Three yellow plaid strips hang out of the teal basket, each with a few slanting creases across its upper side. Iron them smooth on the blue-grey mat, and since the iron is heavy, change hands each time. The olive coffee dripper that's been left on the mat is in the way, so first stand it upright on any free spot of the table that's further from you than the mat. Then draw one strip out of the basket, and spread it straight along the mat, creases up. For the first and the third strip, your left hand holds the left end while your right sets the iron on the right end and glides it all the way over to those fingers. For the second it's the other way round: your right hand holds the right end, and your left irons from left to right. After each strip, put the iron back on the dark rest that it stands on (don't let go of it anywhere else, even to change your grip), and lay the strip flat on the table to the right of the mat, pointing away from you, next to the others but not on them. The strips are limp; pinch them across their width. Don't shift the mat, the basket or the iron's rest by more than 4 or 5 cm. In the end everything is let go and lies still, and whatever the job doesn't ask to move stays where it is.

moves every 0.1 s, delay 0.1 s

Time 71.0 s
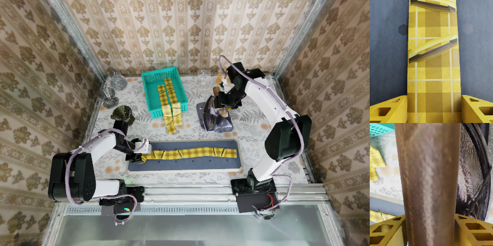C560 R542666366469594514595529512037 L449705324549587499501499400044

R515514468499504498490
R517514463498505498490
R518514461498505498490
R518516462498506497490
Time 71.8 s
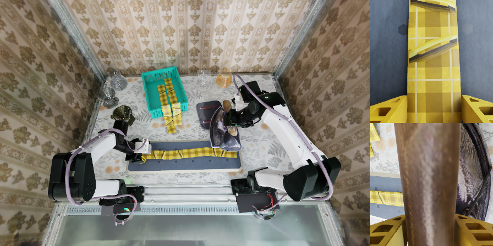C560 R549666341468593520595532506037 L449705324549587499501499400044

R518533468495505495490
R515531479495504495490
R513533484495504495490
R511535490496504495490
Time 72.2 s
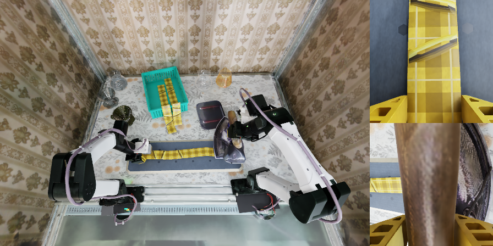C560 R553669330469593519595531502037 L449705324549587499501499400044

R510534494497503495490
R509534498497503495490
R507532503498502495490
R506531505498502496490
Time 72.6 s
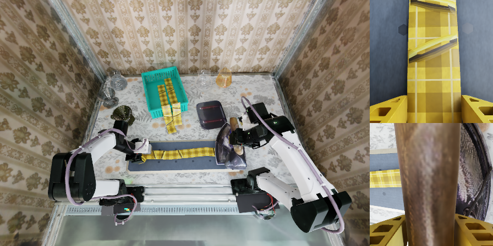C560 R554675326469593518595531500037 L449705324549587499501499400044

R506528506498502496490
R505526508499502496490
R504526509499501496490
R504526509499501496490
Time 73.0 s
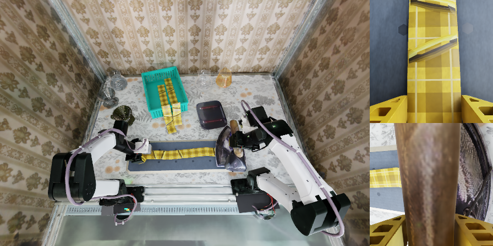C560 R555678325470593519595531500037 L449705324549587499501499400044

R504526508498501496490
R504525507498501496490
R504524507498501496490
R504522507498501496490
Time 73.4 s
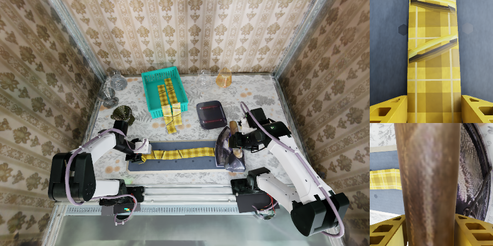C560 R555681325470593518595531500037 L449705324549587499501499400044

R504520507498501496490
R504519507498501496490
R504519507498501496490
R504516506498501496490
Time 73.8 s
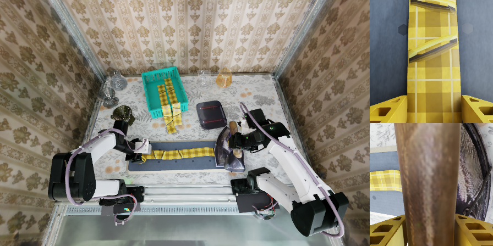C560 R555683326470594519595531500037 L449705324549587499501499400044

R503512505498501496490
R503509503498501497490
R504508501498500497490
R504508498498500497490
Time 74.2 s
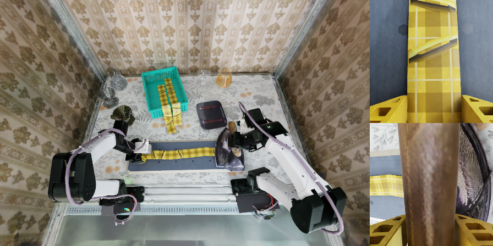C560 R555684328470594519595531499037 L449705324549587499501499400044

R505507496498500497490
R505507496498500497490
R505507496498500497490
R504506495497500497490
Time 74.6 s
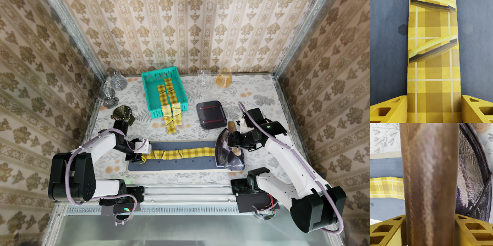C560 R554684329470593520595531499037 L449705324549587499501499400044

R504506494497500497490
R503505494497500498490
R502505494497500499490
R499502495496500501490
R496500495496500503490
R488498495496500505490
R482496496497500506490
R473496496497500506490
R463495496497500507490
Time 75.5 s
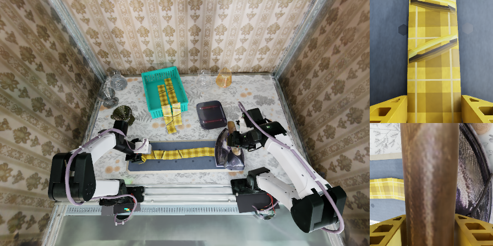C560 R553684329470593521595531499037 L449705324549587499501499400044

R458495494496500507490
R456496493495502507490
R456495492494502507490
R455494492494502507490
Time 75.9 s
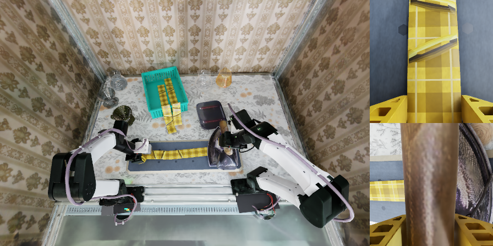C560 R542684329470592523595531502037 L449705324549587499501499400044

R454494492494502506490
R453494492494502506490
R452494491494502506490
R453494491494502506490
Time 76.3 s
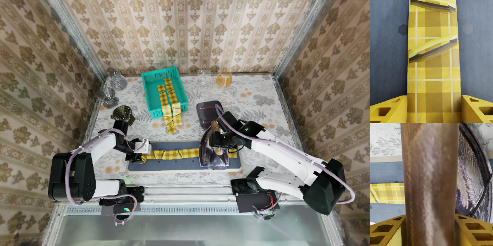C560 R531684329470593523595531501037 L448705324549587499501499400044

R453496490493501506490
R454496490493501506490
R453497489493500505490
R451497489494500505490
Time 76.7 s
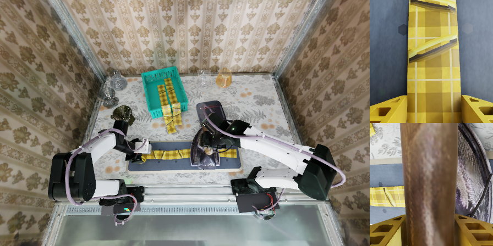C560 R521684330470593523595531499037 L448705324549587499501499400044

R450497488494499505490
R451497488494499505490
R451497488494499505490
R450497488494499505490
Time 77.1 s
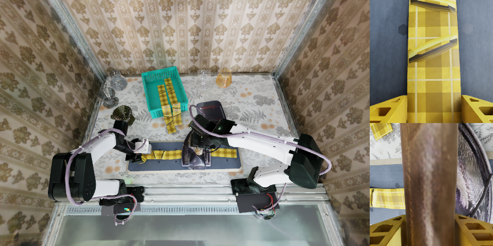C560 R509684330471593523595531499037 L448705324549587499501499400044

R450497488494499505490
R450497488494499505490
R450497487494499505490
R450497487494499505490
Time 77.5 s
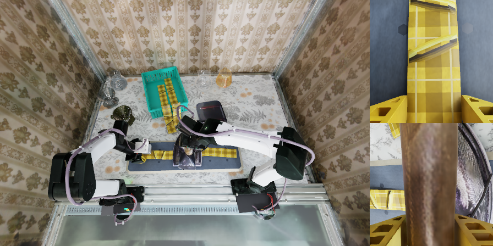C560 R498684330470593523595531498037 L448705324549587499501499400044

R449497486494499505490
R449497486495498504490
R451498485495498504490
R455498483495498504490
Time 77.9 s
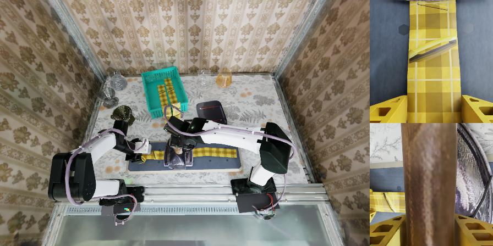C560 R487684331470592524595531498037 L448705325549587500500499400044

R462498483494498504490
R472498484494498503490
R473498484494498503490
R469499484495497504490
